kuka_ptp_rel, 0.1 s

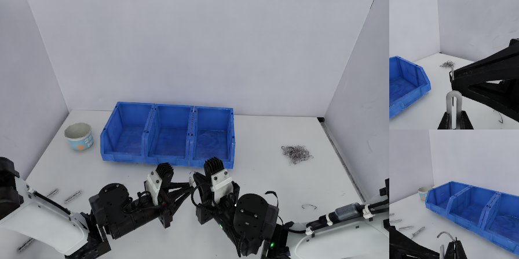R joints 67 101 42 58 33 0, 262 -7 216, 83 56 -2, 56 -83 1, 3. L joints -56 103 32 69 -1 0, 258 19 184, 57 -82 -2, -82 -57 0, 12. Camera -133 0 706, 76 1 -65, 2 -100 2

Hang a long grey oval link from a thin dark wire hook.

R: GRIP(1.8)
L: PTP_REL {A1 0.02, A2 0.06, A3 -0.02, A4 0.06, A5 0.02, A6 0.00}
L: GRIP(8.7)
